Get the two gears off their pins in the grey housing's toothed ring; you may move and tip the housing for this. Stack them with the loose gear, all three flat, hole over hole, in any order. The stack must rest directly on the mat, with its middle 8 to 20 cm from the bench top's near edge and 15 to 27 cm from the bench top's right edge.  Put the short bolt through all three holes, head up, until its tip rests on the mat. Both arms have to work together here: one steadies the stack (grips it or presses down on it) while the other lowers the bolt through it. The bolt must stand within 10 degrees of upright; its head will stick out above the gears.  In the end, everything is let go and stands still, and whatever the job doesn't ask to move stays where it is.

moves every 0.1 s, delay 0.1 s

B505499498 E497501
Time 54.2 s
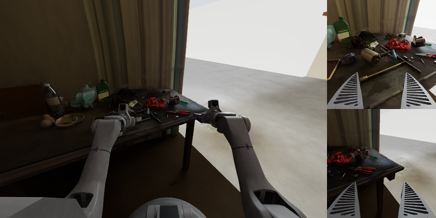C528 R566614437504544590600498497119e551594281 L445619436499546589600501501119e437595280 E500527

B510498499
B515497500
B519496500
B521495499
B521494500
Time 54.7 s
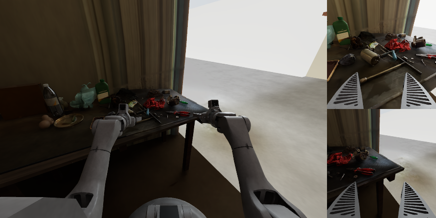C528 R565610441504544590600498497119e551591285 L445616440499546589600501501119e437591284 E500527

B522494500
B522494500
B522494500
B522494499
B522494499
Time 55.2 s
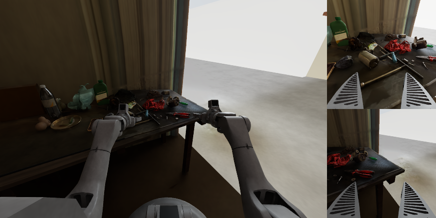C528 R565614441504544590600498497119e551594285 L445620439499546589600501501119e437595283 E500527

B521494500
B521494500
B521494500
B522494500
B522494500
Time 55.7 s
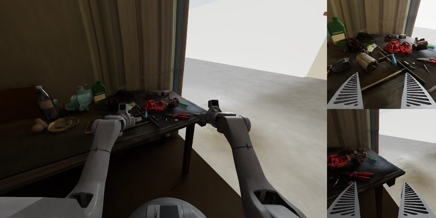C528 R566611444503544590600498498119e553591287 L446617441498546589600501502119e439592285 E500527

B522494500
B522494500
B522494500
B522494500
B522493500
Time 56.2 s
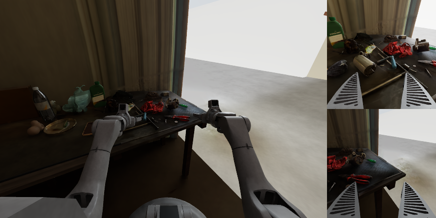C527 R567608444504544590600498497119e553589288 L447614443499546589600501501119e439590287 E500527

B522493499
B522493500
B521494500
B521494500
B521494500
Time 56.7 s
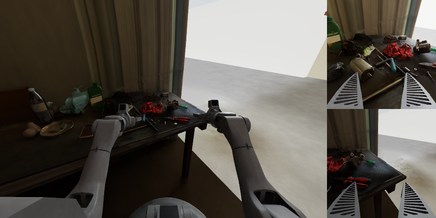C528 R566611441503544590600498497119e552591285 L446616439498546589600501501119e438592283 E500527

B522494500
B522494500
B522494500
B522494500
B522494500
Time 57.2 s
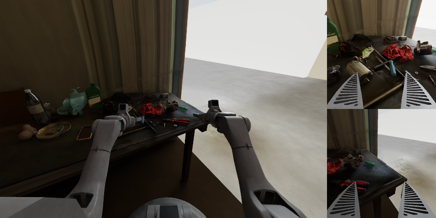C528 R569611442504544590600498497119e555591286 L449617441499546589600501501119e440592285 E500527

B522494500
B522494500
B522494500
B521494500
B521494500
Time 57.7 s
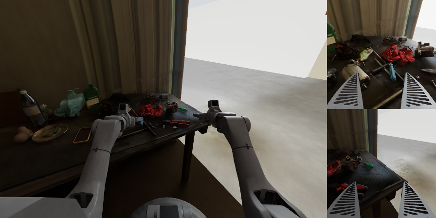C528 R564610443503544590600498498119e551590287 L443616441498546589600501502119e436591285 E500527

B521494500
B522494500
B522493500
B522493500
B522493500
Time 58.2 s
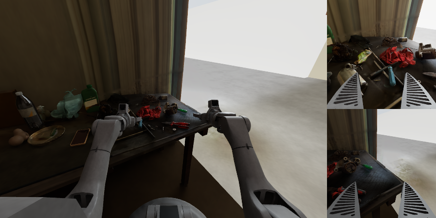C528 R571614441504544590600498497119e556595285 L450620440499546589600501501119e442595284 E500527

B522494500
B522494500
B522494500
B522494499
B522494500
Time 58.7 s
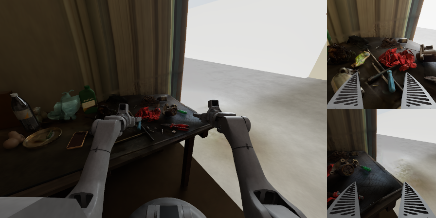C527 R564609445504544590600498496119e549589289 L444614444499546589600501501119e435590288 E500527

B522494500
B521494500
B521494500
B521494500
B522494500
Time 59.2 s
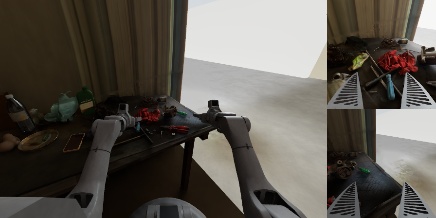C527 R567612444503544590600498498119e555592288 L447618441498546589600501502119e440593285 E500527

B522494500
B522494500
B522494500
B522494500
B522494500
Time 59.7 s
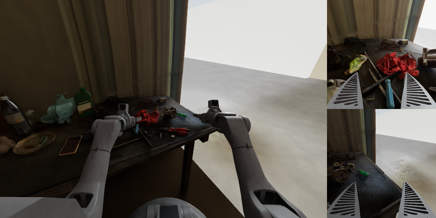C528 R566613442503544590600498497119e553594286 L446619440498546589600501501119e439595284 E500527

B522493500
B522493500
B522493500
B521494499
B521494500
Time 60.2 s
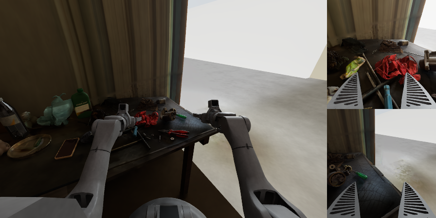C528 R566612441503544590600498497119e553593285 L446618440498546589600501501119e438594284 E500527

B521494500
B522494500
B522494500
B522494500
B522494500
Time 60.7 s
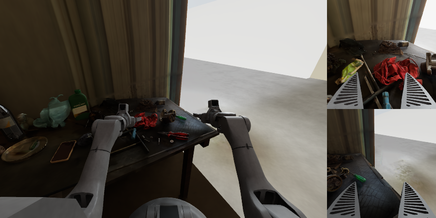C528 R568616442504544590600498497119e554597285 L448622440499546589600501501119e439598285 E500527

B522494500
B522494500
B522494500
B522494500
B521494500
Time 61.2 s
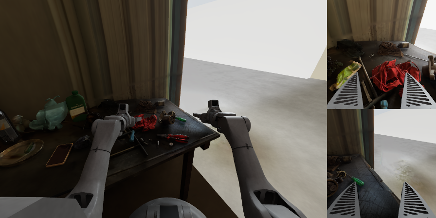C527 R568610446503544590600498497119e554590290 L447616444498546589600501502119e440591288 E500527

B521494500
B521494500
B522494500
B522493500
B522493500
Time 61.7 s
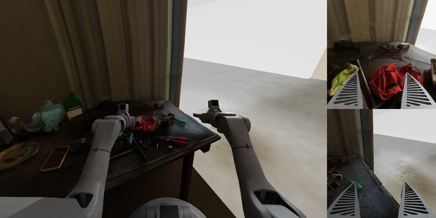C528 R565614441504544590600498497119e550594284 L444620439499546589600501501119e436595283 E500527

B522493500
B522494500
B522494500
B522494500
B522494500
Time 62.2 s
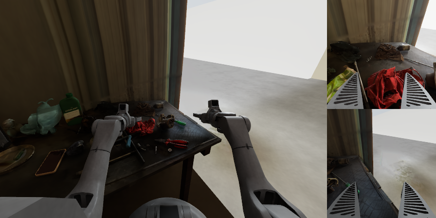C527 R564614441503544590600498498119e552595284 L444620438498546589600501502119e437596282 E500527

B522494500
B522494500
B521494500
B521494500
B521494500
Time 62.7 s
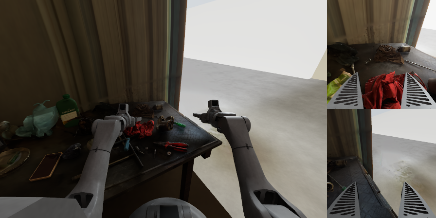C528 R565609441503544590600498497119e551589285 L444615439498546589600501502119e437590283 E500527

B522494500
B522494500
B522494500
B522494500
B522494500
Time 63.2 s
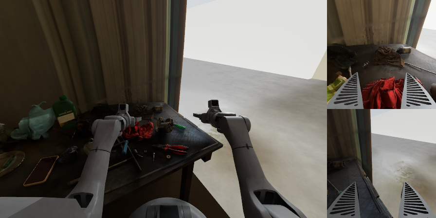C528 R568609441503544590600498497119e555590284 L448615439499546589600501501119e440591283 E500527

B517495500
B512496500
B507497500
hold
hold
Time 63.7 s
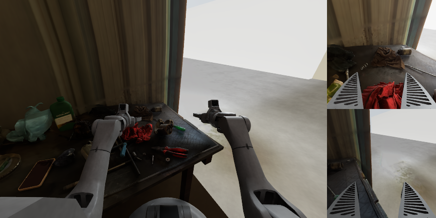C528 R566611441503544590600498497119e553591285 L446616439498546589600501501119e438592283 E500527

hold
hold
R495508488497494499485 L509490501499505496460
R490515475494487498485 L519480501497510492460
R493514478494489498493 L511479502498508494460
R495513477494490498485 L515483502499508494469
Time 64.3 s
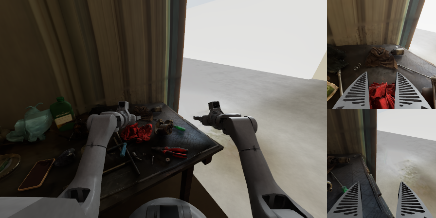C528 R564614434494549587600497509103e560593282 L451612439510548587599493492066e435590286 E500527

R488515472493486498485 L525487501498510492478
R493513478495490498493 L518491502498508494500
R495513477494490497486 L520495502498508494500
R488516471493486498485 L528497502497510492500
R494513478495489498492 L521497502498508494500
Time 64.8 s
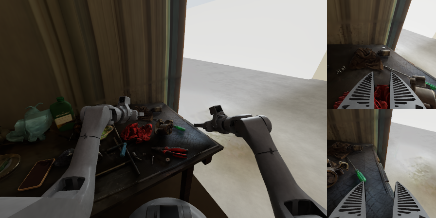C528 R558620422477558578595497530071e572594279 L465608439531549582595480475042e431586291 E500527

R495514478494489497485 L521498502497508494500
R489516472493486498485 L530501501496511492500
R495511479495490498493 L523500502498508494500
R496510482496491498486 L517501503499506495500
R491510480495490498485 L520502502498508495500
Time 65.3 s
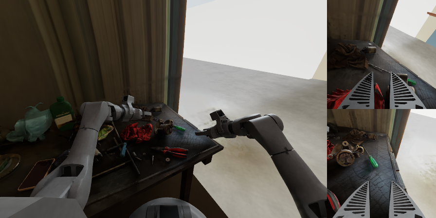C528 R555626412467565568589497546052e584592277 L475609439546548574588469465042e428581296 E500527

R495510482496491498492 L518502502498508495500
R496506487497493499500 L512500503499505496500
R498503494498496499500 L510502502499505496500
R498500499 L510503502499505497500
R498499501 L506503503499504497500
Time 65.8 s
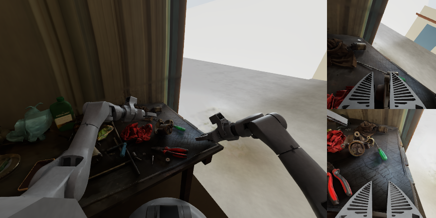C528 R553629405461570560583498556040e590590277 L483611439559546566581461456042e426576301 E500527

L507502502499503497500
L505502502499503498500
L506502502499503498500
Re505498499 L505502502500503498500
Re506498498 L505501502500503498500
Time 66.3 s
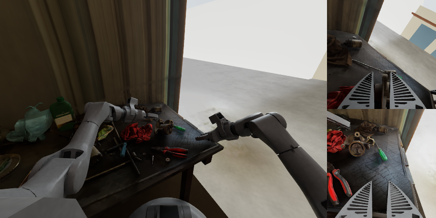C528 R553630405461570559583499556040e591590277 L485613439564545562577457453042e425572304 E500527

R504500501 L503500502
L501498502
L501498501
hold
hold
hold
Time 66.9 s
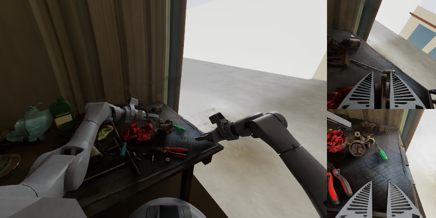C528 R553630405461570559583498556040e592589277 L486613439565545561575456452042e424571305 E500527

hold
hold
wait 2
L507508497500502500500
L514516493500504500500
L515519497
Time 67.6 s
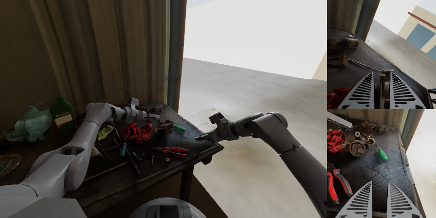C528 R553630405461570560583498556040e592589277 L489615438568544559574456449042e425570305 E500527

L514519502
L513515506
L511511509
L508507508
L505503506
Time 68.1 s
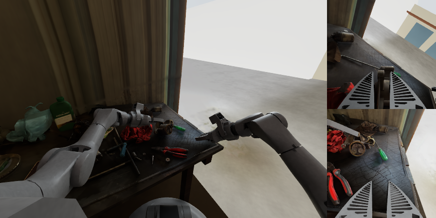C528 R553630405461570560583498556040e592589277 L495622440568544558573455449042e428569308 E500527

L502502503500501501460
L500501502500501501460
L499500501500500500478
L499500501500500500483
L499500501500500500483
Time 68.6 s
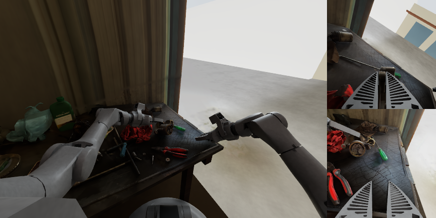C528 R553630405461570560583498556040e592589277 L496623441568545558573455448018e429568309 E500527

L499500501500500500483
L502493498502499502490
L505486496503498504490
L516483487506497508490
L523483480509495513490
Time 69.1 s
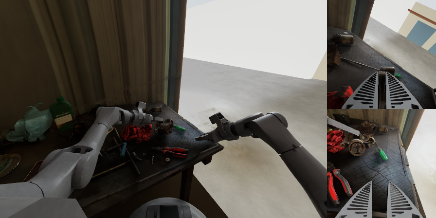C528 R553630405461570560583498556040e592589277 L496620440564547561577462449018e430572306 E500527

L530489473510495514490
L532496471509495514490
L530501473509495515490
L529502475509495516490
L526503478508496515490
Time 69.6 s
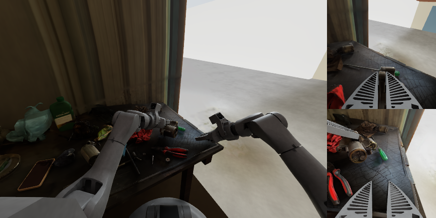C528 R553630405461570559583498556040e592589277 L508617429543551575588494453018e440587292 E500527

L522501482507497514490
L512499491504498508490
L509496495504499507490
L507494497506499512490
L512494495507501513490
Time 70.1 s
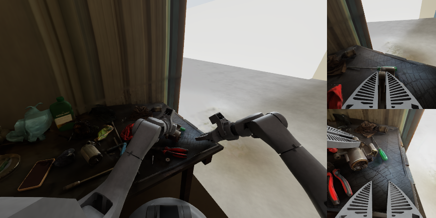C528 R553630405461570559583498556040e592589277 L517618422528551582588520457018e448590288 E500527

L509492498507500512490
L504494500504500507490
L503495500503500507490
L504496499504499508490
L505496499505499508490
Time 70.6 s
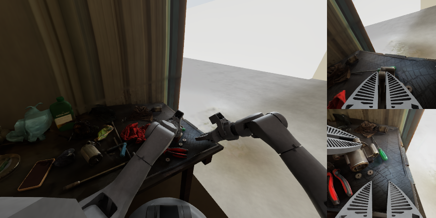C528 R553630405461570559583498556040e592589277 L521617420520548585583537459018e450590289 E500527

L504496500504500507490
L505496500504500507490
L503495500504499508490
L502496500503499506490
L501496501502500502490
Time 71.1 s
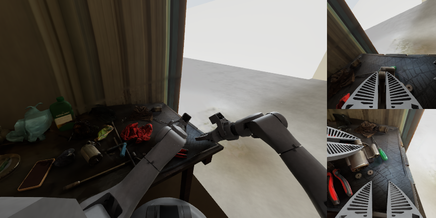C528 R553630405461570559583498556040e592589277 L523616419515545588578549461018e453589290 E500527

L499496502
L499496502
L499496502
L500496502
L500496501
L500497501
L500498501
hold
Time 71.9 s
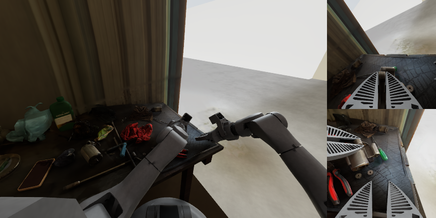C528 R553630405461570559583498556040e592589277 L523616420515544588578550462018e452589290 E500527

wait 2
L495501503497500493490
L490502505493500486490
L486502505492500483490
L489503504492500483490
L489503505492500482490
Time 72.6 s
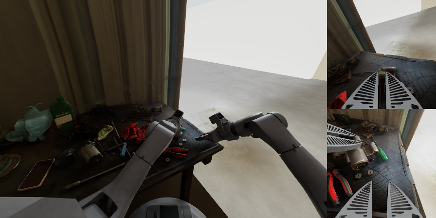C528 R553630405461570559583498556040e592589277 L518616422524549584586528459018e448590289 E500527

L490502505491501482490
L488500509492503482490
L485498513492504483490
L480498518492504484490
L480496520492505483490
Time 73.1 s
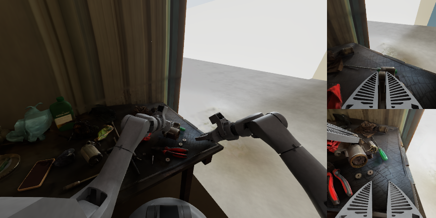C528 R553630405461570559583498556040e592589277 L511617427541551576589498454018e442589290 E500527

L479498521492506483490
L478500522491506484490
R489502500500508500500 L480503521492506486490
R478504499500516500500 L481503520493505487490
R470506495499519502500e441519494 L484506516493504489490
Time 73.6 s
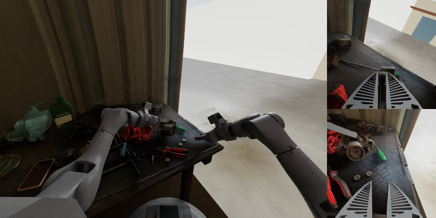C528 R551630405466570563587497550040e587591277 L500619436561548564579468448018e432578301 E500527

R469506494498519502500e447513493 L486507514494503490490
R467507493498518502500 L493502509497502493490
R469507494498520500500e456504498 L496502504498501497490
R467507494498521500500 L500502500499501498521
R466508494498523500500e426497490 L502501499499500499521
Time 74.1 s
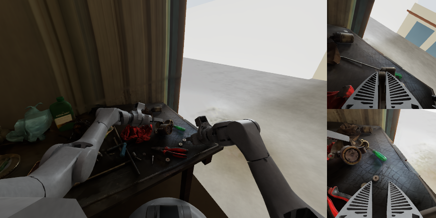C528 R540632405488570570598497520040e565596274 L495622441568545558574457448018e429568309 E500527

R458508491497519503500e433492489 L502501498499500499519
R468506496498517502500 L503502496
R477507498499511502500 L495492488
R486508498500505502500 L487482482
R498506499 L488488487
